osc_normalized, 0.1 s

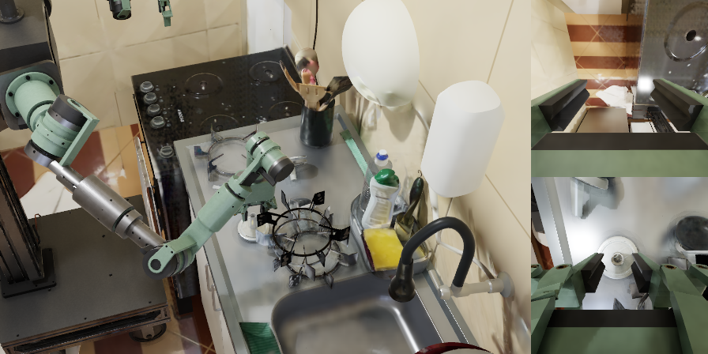R 443 -539 71, 2 21 -98, 100 -9 0, 37. L 402 457 22, -3 0 -100, 1 -100 0, 75. Camera 147 -1614 1430, 20 65 -74, 96 -29 0

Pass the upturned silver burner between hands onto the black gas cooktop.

[0.000, 0.000, 0.000, 0.000, 0.000, 0.000, -0.01, 0.000, 0.000, 0.000, 0.000, 0.000, 0.000, -1.00]
